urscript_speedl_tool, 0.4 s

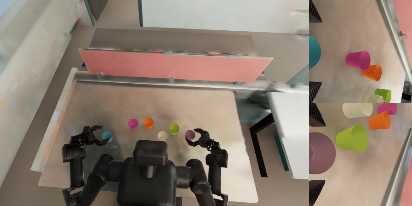R 289 1264 443, -59 59 56, 69 0 72, 102. L -354 1219 437, 65 58 49, 60 0 -80, 108. Camera 1341, 1 87 50, 100 -1 0

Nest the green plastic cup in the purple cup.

speedl(in_tool([0.069, -0.002, -0.047, 0.00, 0.00, 0.00]), a=5) # right
rq_move(0) # right
speedl(in_tool([0.000, 0.000, 0.000, 0.00, 0.00, 0.00]), a=5) # left
rq_move(0) # left
